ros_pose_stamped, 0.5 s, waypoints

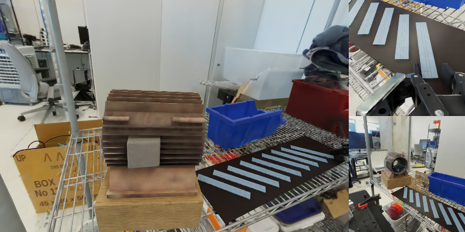R 595 -307 17, 55 68 -49, 78 -63 0, 36. Camera 267 423 365, 87 -27 -42, -26 -96 7
pose: {position: {x: 0.5946, y: -0.3072, z: 0.0168}, orientation: {x: -0.780, y: -0.371, z: -0.455, w: 0.218}}
gripper: {position: 0.0362}

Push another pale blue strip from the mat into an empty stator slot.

pose: {position: {x: 0.5937, y: -0.3064, z: 0.0148}, orientation: {x: -0.781, y: -0.372, z: -0.451, w: 0.218}}
gripper: {position: 0.0000}
